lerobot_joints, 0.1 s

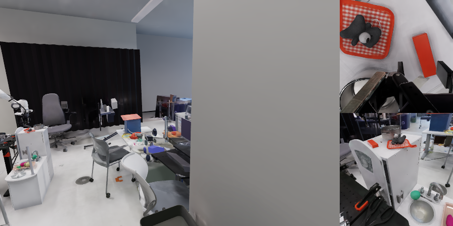R joints 19 3 -16 -134 -2 136 -48, 504 20 94, -2 -5 -100, -80 60 -2, 51. Camera 1527 -2984 790, 36 91 -22, 93 -36 0
{"j1.pos": 18.9, "j2.pos": 3.0, "j3.pos": -16.0, "j4.pos": -134.3, "j5.pos": -2.2, "j6.pos": 136.4, "j7.pos": -48.4, "grip.pos": 58}

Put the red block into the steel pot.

{"j1.pos": 18.8, "j2.pos": -0.2, "j3.pos": -15.6, "j4.pos": -137.8, "j5.pos": -0.2, "j6.pos": 137.8, "j7.pos": -61.5, "grip.pos": 57}
